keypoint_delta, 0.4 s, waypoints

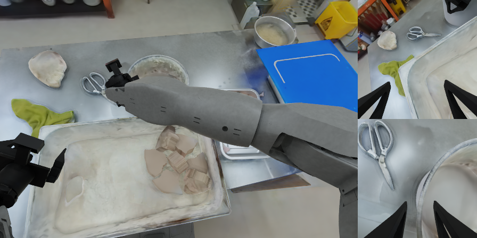R -134 556 335, -12 86 50, 87 -15 47, 44. L -319 474 104, -3 62 79, 88 39 -27, 89. Camera 663, 8 92 38, 100 -8 0

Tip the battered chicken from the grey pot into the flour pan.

R524428478462484497466496510 L500500500496498501504502499
